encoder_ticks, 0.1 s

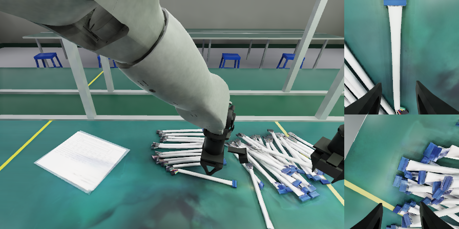R joints 21 -146 5 116 -32 14 43, 468 -382 124, 0 0 -100, 82 57 0, 44. L joints -48 184 34 -95 82 24 40, 539 -71 67, 1 1 -100, -96 29 -1, 41. Torso joints -520. Base. Camera 151 58 532, 84 0 -54, 0 -100 0
2287,385,2108,3365,1686,2209,2539,44,1501,4139,2434,964,2982,2323,2501,41,-520,0,0,2048

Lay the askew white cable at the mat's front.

2287,385,2108,3365,1686,2209,2539,44,1499,4139,2434,966,2982,2323,2501,40,-520,0,0,2048
